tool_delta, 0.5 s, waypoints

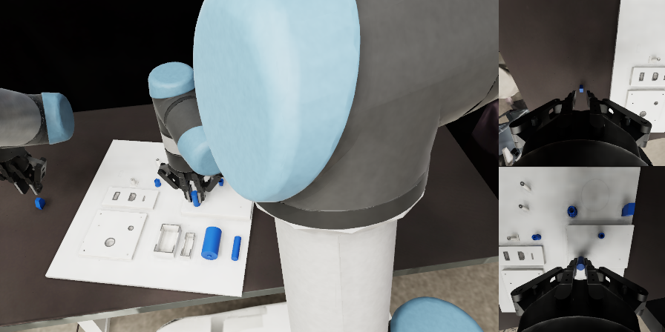R -131 654 524, 0 100 0, 99 0 -12, 15. L -482 635 538, 0 100 0, 99 0 -11, 24. Camera 708, -2 74 68, 100 2 0

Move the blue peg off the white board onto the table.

R505529436500500500485 L508523498500500500511
